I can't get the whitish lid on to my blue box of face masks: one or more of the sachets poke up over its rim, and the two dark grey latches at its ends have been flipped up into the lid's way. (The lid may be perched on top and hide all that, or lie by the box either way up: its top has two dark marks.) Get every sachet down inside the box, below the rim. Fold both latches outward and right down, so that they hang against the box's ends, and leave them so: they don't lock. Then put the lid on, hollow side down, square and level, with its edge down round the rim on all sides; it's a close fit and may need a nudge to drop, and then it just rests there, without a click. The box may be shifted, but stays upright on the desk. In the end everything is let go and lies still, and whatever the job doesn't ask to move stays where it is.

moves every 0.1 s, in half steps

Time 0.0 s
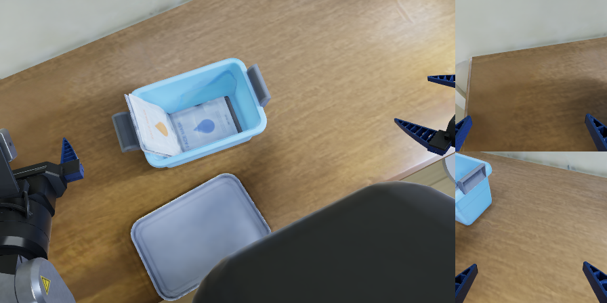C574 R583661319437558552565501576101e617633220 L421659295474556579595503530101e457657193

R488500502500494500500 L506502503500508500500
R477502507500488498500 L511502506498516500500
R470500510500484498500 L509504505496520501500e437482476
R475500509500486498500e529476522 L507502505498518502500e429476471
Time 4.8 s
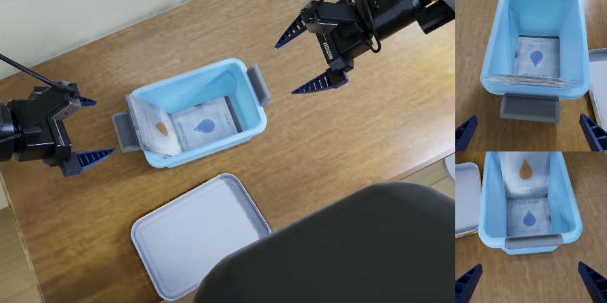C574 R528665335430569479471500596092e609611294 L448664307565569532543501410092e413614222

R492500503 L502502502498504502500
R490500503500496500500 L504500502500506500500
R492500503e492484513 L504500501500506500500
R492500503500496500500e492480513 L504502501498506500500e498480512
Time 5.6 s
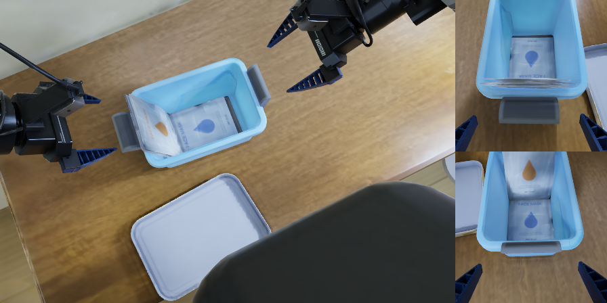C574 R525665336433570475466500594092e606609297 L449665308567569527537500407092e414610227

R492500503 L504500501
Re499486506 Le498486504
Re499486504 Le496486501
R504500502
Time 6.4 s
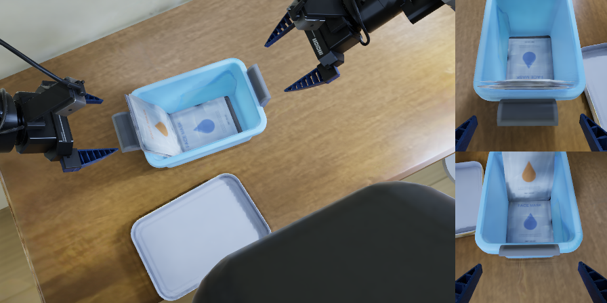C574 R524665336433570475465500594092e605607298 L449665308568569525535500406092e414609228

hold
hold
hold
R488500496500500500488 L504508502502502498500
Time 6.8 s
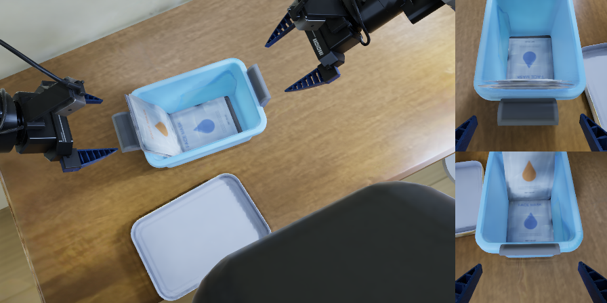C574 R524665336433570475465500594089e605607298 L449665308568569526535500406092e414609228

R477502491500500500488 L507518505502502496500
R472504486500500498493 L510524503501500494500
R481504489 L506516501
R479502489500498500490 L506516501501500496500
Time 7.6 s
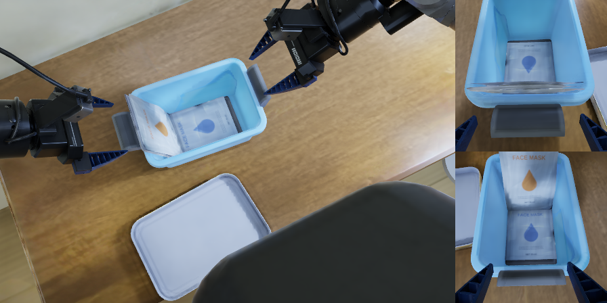C574 R516666333433570476466500594069e603608299 L452672309572564526534500406092e417612230

R479508491500500498491 L508506503
R473510488500500500495 L510508503500500498500
R471510488500498500490 L510508501
R473512488500498500490 L510510501
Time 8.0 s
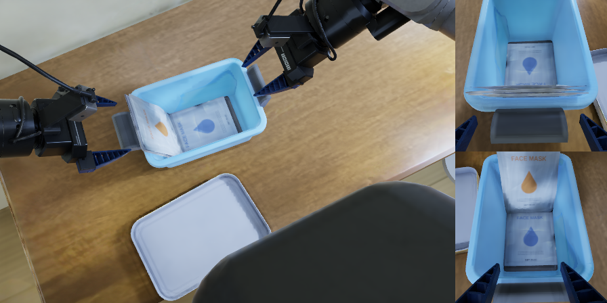C574 R511668331434571476466500594056e601608300 L453673310572564527535500406092e417612231

R473508488500500500495 L510510501500500498500
R473510488498500500491 L512510502
R471512488500498500492 L510510501501500496500
R473512488500500500495 L512508502
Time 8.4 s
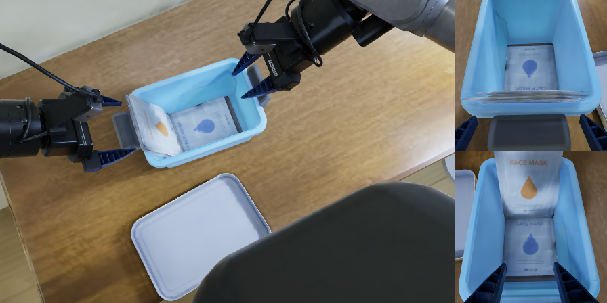C574 R506671329434571476466500594045e599610301 L455674311573562527534500406092e418613231

R475512489498500500494 L514508504e500496502
R473514488498500502494 L517504506e499494504
R475516491 L514504504
R479518489 L516502504
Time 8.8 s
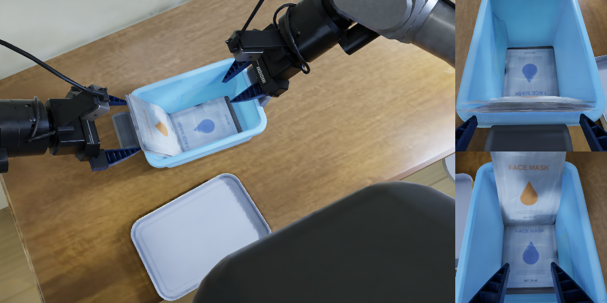C574 R502673328433570476466500594040e596613301 L458675312574562527535500406092e419613232

R479520489 L521502507
R479520491 L523502507
R479518491 L525500507
R479520491 L527500508
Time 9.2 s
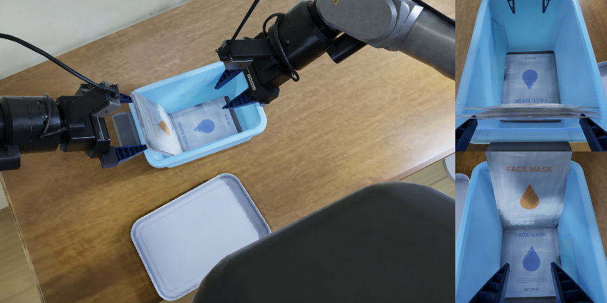C574 R498677326433570476466500594040e594615301 L462675313574562527535500406092e419614233

R481518491 L525500507
R487512494 L525500507
R490506497 L529500510
R492506499 L529500510
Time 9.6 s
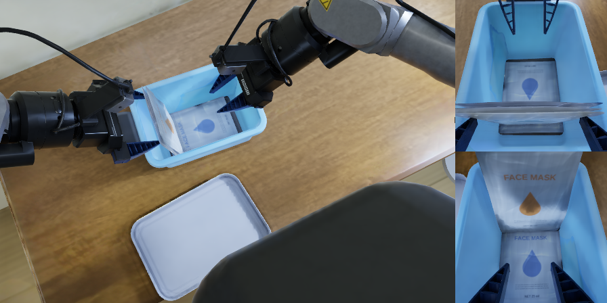C574 R496679325433570475466500594040e592616301 L467675315574562527535500406092e421614234

R494504499 L529500508
L529500508
L529500508
L529500510
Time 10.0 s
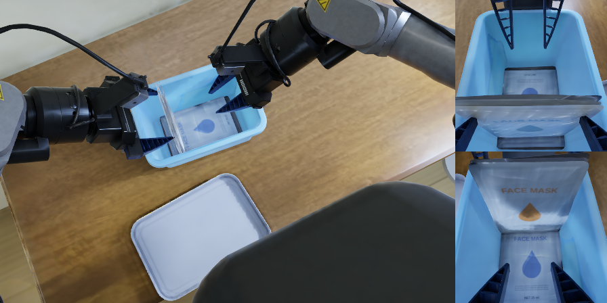C574 R495680325433570475466500594040e591617301 L473675317574562527535500406092e422614236

L529500510
L529500508
L518500504
L506500501
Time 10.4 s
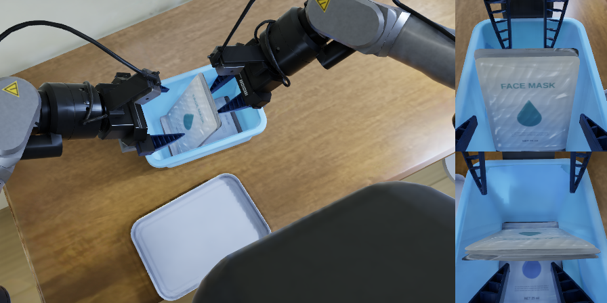C574 R495680325433570475466500594040e591616301 L477675318574562527534500406092e423614237

R508504501503500490500 L490498497497500506477
R516510504507500481500 L481498491494500513477
R519508507511498479495 L475496489496500518468
R521508507511498479495 L475496489496502518479
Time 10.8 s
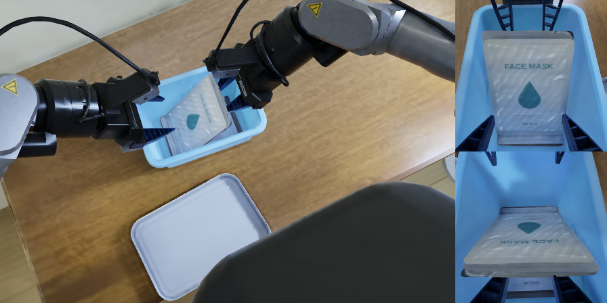C574 R498682326443579479467500594036e590614303 L473675317568569525535500406056e421611237

R525510507509498477500e489490509 L475496491494502515473
R525512509509498477500e487492508 L477496491494500515482
R515506506506498483500 L483498492496500512491
R518502504504498486495 L485500494497502510500
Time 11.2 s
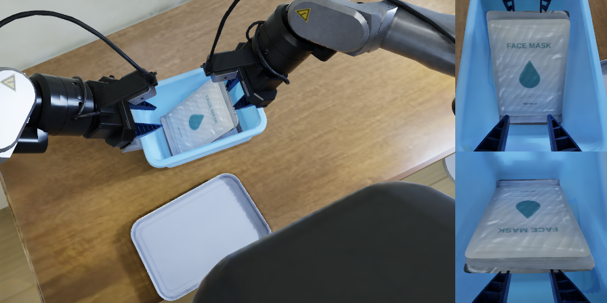C574 R503684328455588484466500594034e589611305 L468674315561576523535500406034e420607237

R523500507504498488495 L483504494496500512500
R520498505503498492500 L487502494497500508500
R516486504500500502500 L493500495498502504500e500504500
R512476504497500510500 L492502497498500504500
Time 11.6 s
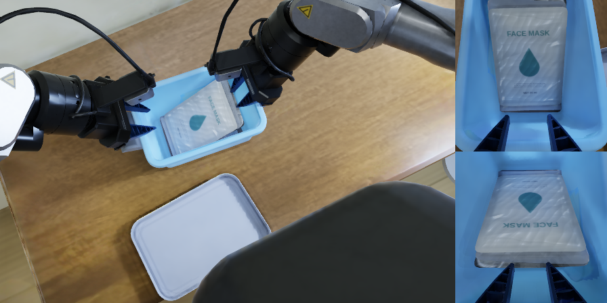C574 R506683329457589484465501594031e590610305 L465675315557580521534500406034e420605237

R511478506497500510500 L496502498
R512478504497500510500 L497502496499500504500
R514476504496500512500 L495502495
R513478506497500510500 L496500498498500504500
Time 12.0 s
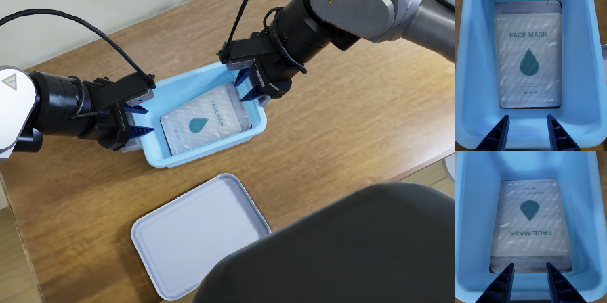C574 R508678330450585481465500594031e594608304 L465675314555581521535500406034e419605237

R517482506497500508500 L488500496
R523482507497500508500 L483500494
R523488507 L483500492
R525494509 L481500491
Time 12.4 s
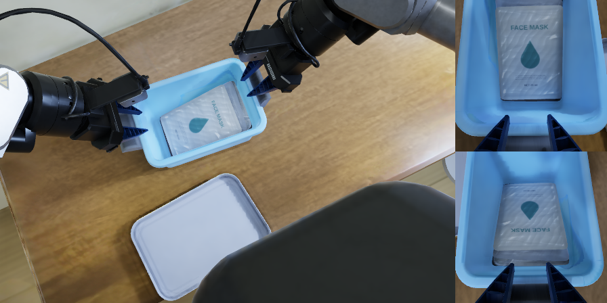C574 R511675331447582480465500594031e597608302 L461675313554582520535500406034e418604236

R527498510 L477500489
R527500510 L477500489
R527502508 L477502489
R531502510 L475504489
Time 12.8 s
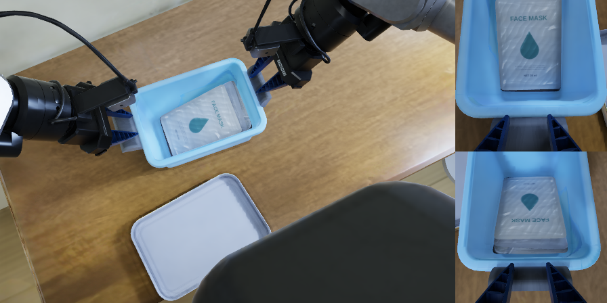C574 R515674333446582480465500594031e599607302 L457675311554582520535500406034e417604235

R529504510 L475506491
R527512508 L479510491
R525516507 L479516489
R523518507 L483518490
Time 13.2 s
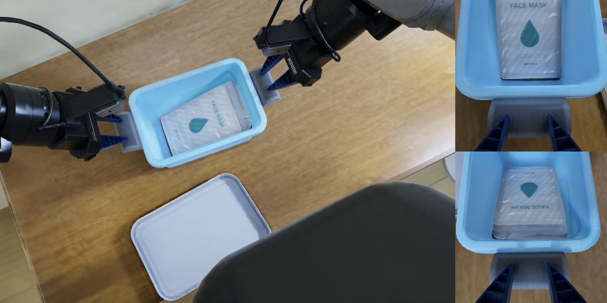C574 R520677335447582480465500594031e601607301 L452677310554582520535500406034e416605233

R518520504 L487522492
R512524502 L491526495
R508524499 L495524495
R504526497 L500526498
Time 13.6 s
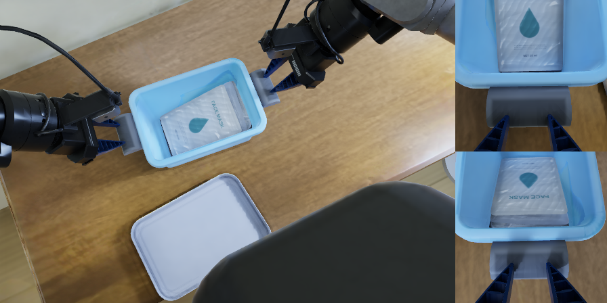C574 R522681335447582480466500594030e601609300 L450681309554582520535500406034e417607233

R501530496 L504530499
R499528496 L506528499
R491524495 L512526500
R487524492 L516524502
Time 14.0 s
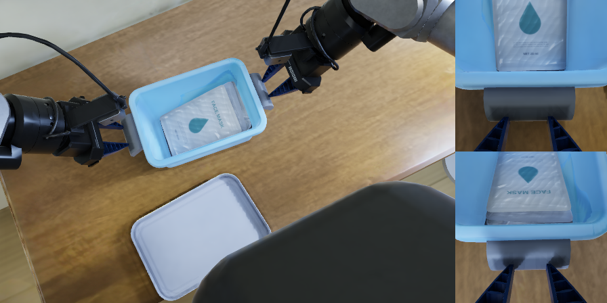C574 R521686335447582480466500594030e599611300 L452686310554582521535500406034e418610234

R487520492 L518522502
R493510495 L510512501
R497504496 L506504499
R504496499498500504483 L499498496500502498480
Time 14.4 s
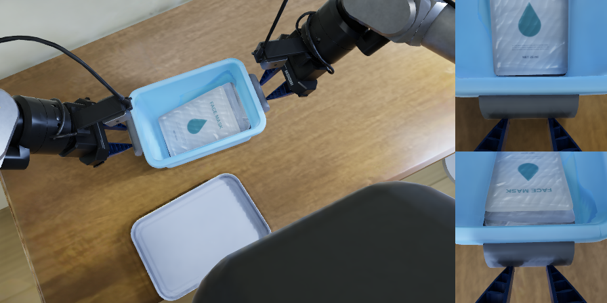C574 R520688335447582480465500594027e599612300 L453688310554582520535500406029e419611234

R512492502497500506483 L491494495501502496480
R516490504499500506491 L487492492501500496488
R519492507 L485494492
R520494505498500502500 L487494492501500496500
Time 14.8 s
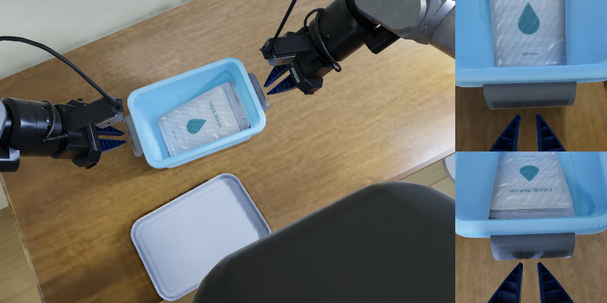C574 R522686335444580479465500594014e600612299 L450686309556580521534501406014e418610233

R517494506 L489494494
R513496506500500502500 L491498495
R510486503499500504486 L495488495501500496486
R512476502497500506486 L495476495501500492486
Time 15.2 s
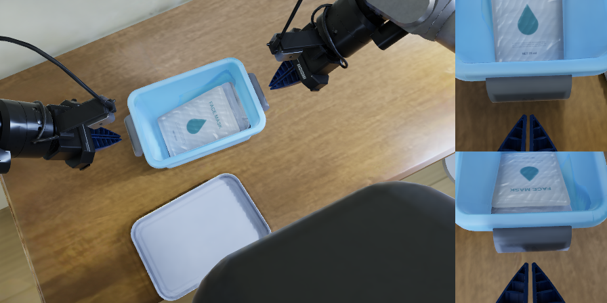C574 R524684336442579478465500594002e601612299 L448684308558579521534500406001e417610232

R512470504497500506500 L493472495503498492500
R512472504497500506500 L493474495503498494500
R508484503 L496486498
R506496501 L500496498
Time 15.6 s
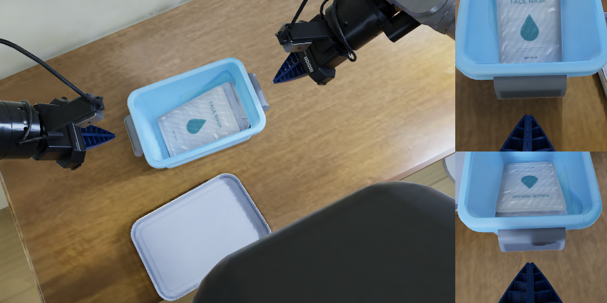C574 R525680336440576477465501594000e602610299 L447680308560577523535501406000e416609231

R504500499
hold
hold
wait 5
L501502496e500502500
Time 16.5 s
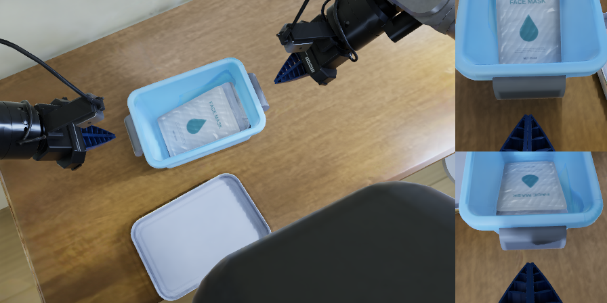C574 R526680336440576477465501594000e603610299 L447680307560576523535500406000e416609230

L500512488498500498500e497510490
L495526475499498496500e493520477
L495538459499496494500e487528458
L495546447501494494500e483534441
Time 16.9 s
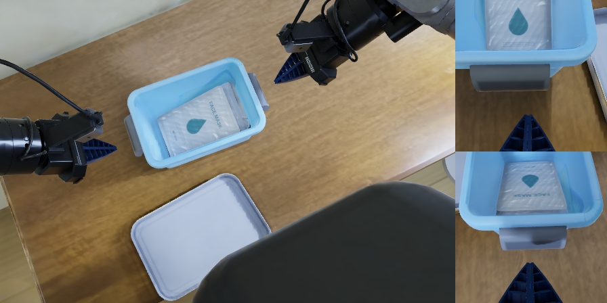C574 R526680336440576477465501594000e603610299 L447685301563574523536499407000e414613224

L494550437501492494500e483538429
L492552424501490492500e484538419
L491552416501490494500e487534412
L488550410501490496500e492530404
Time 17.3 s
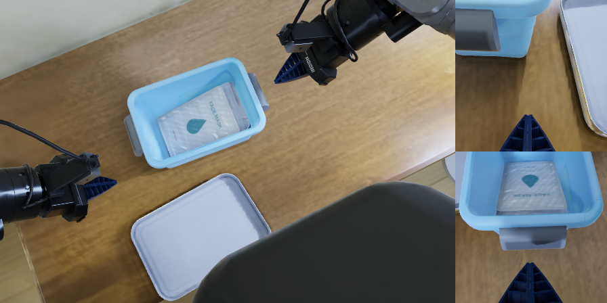C574 R526680336440576477465501594000e603610299 L446695286564571528542498409000e411620207

L488544406500490498500e497524401
L489538402500488500500e502514395
L491532400500490502500e503504396
L491526400499492504500e507496402
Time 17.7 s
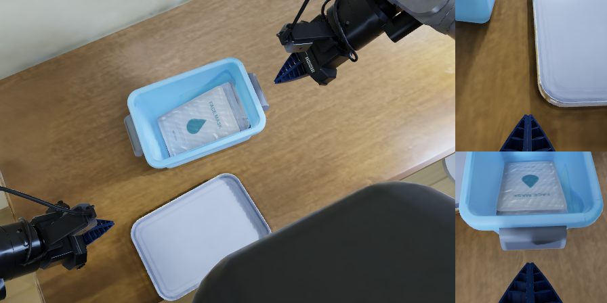C574 R526680336440576477465501594000e603610299 L444702266562572532548499412000e411622187

L492520404499494506500e510488407
L494514408499494506500e511480415
L499508417499496506500e512476425
L500504425499498508500e512474435
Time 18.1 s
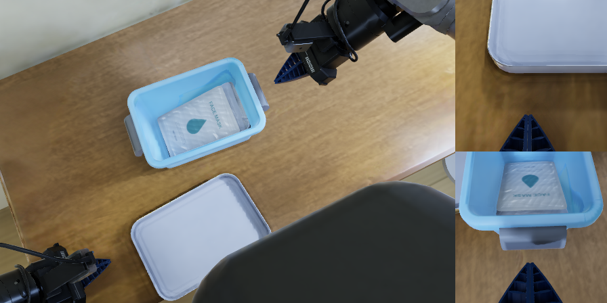C574 R526680336440576477465501594000e603610299 L443704249558574534551500414000e414619171

L502500438499500506500e511474447
L502498450499500506500e509476459
L503498464e508482471
L503498478e504490482
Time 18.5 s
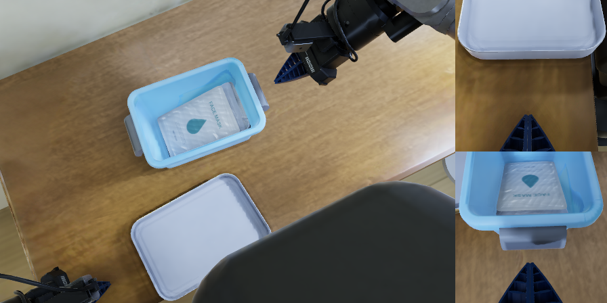C574 R526680336440576477465501594000e603610299 L444704240555576534550502414000e415615163

L499500492e501496494
hold
hold
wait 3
R501510492502500498500e507500495
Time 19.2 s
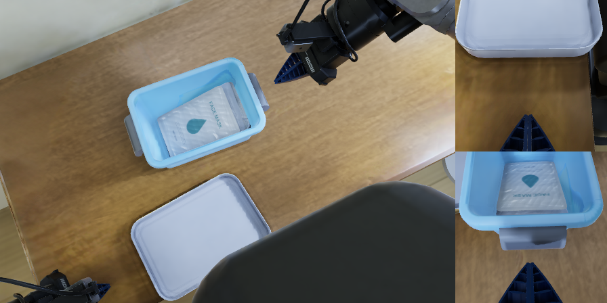C574 R526680336440577477465500594000e603610298 L444704239555576534551502414000e415614162

R508536467504496497500e518504486
R517570432503490492500e531508476
R524592392503486492500e541510467
R524592360501484496500e548506460
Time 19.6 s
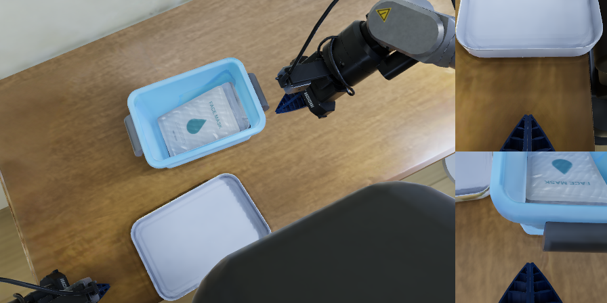C574 R528693321443579476459498591000e609611294 L444704239555576534551502414000e415614162

R525582338496482499500e548502458
R521562339494484501500e541500461
R516538363492490503500e532498468
R510518409494496503500e521496479
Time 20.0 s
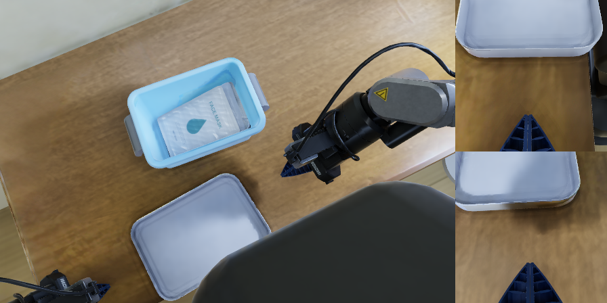C574 R531703293444577468451500587000e617611287 L444704239555576534551502414000e415614162

R505508462e509498491
R501502492
hold
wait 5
R496510498 L505510505
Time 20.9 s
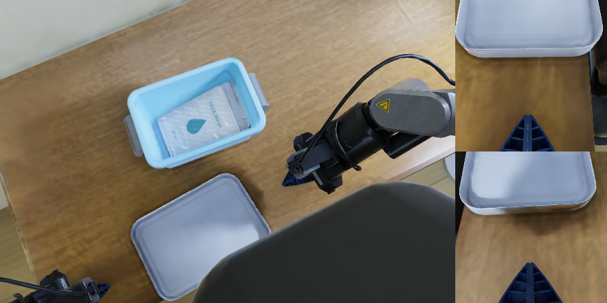C574 R531704290445577468450500587000e617611286 L444704239555576534550502414000e416614162

R491520493 L511520507
R491516495 L511514506
R487512494 L513512508
R483516492 L517516510500502500500
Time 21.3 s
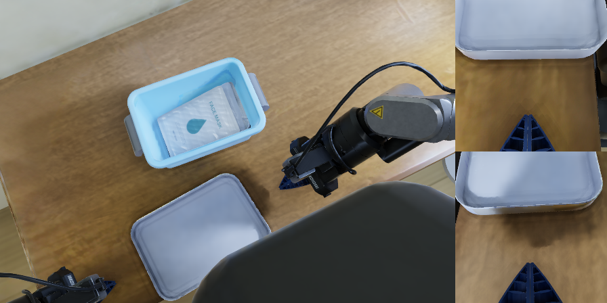C574 R530707288445577468450500587000e616614286 L446708240555577534550502414000e416617163

R477514487 L523514513
R476510487 L524508515
R472504486 L526502516
R470498484 L528500516
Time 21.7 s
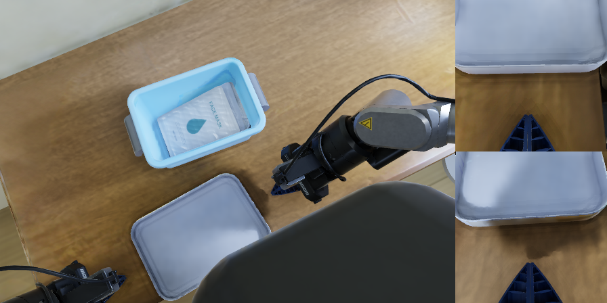C574 R525709286445577468451501587000e614617286 L450709243555577533550502413000e417620165

R468496484 L528500516
R470498484 L530498516
R470498484 L528498516
R472498484 L526498516
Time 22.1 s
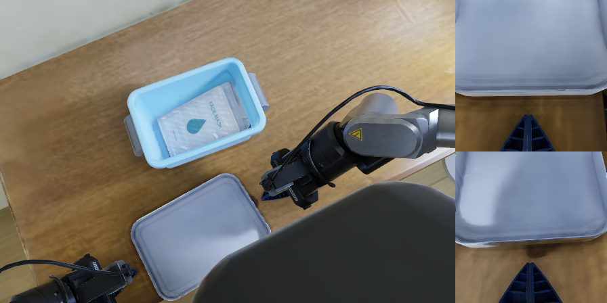C574 R520709283445577468451500587000e612619287 L456709246555577533550502413000e417622167

R479498489 L519498511
R485498492 L515498508
R485498494 L513500508
R483498492 L515500508
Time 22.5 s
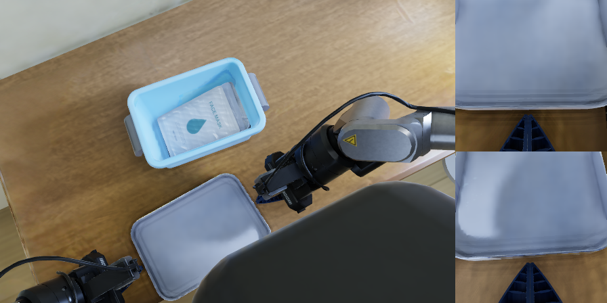C574 R518709281445577468451500587000e610620288 L458709248555577533550502413000e417623168

R483498490 L515498508
R483498490 L515498508
R483498492 L515498508
R487498494 L511500506
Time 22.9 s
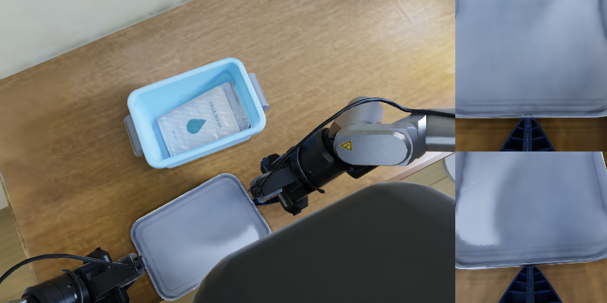C574 R516710281445578469451500587000e609621288 L460710249554577533550502413000e417624169

R489496494 L511496506
R489488493 L512488504
R489480493 L512480504
R489474493 L510476503
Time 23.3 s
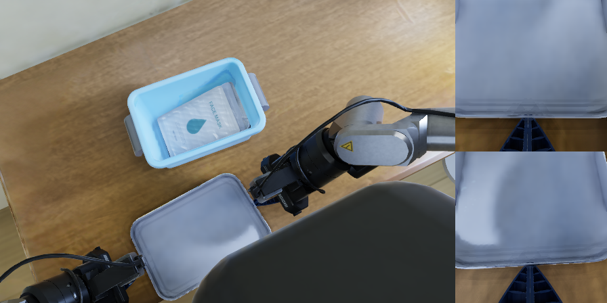C574 R516709280446578469451501587000e610620288 L459708249554577533550502413000e417623169

R488472496 L512476504
R488472496 L512476502
R486472496 L512476502
R487472494 L512476502
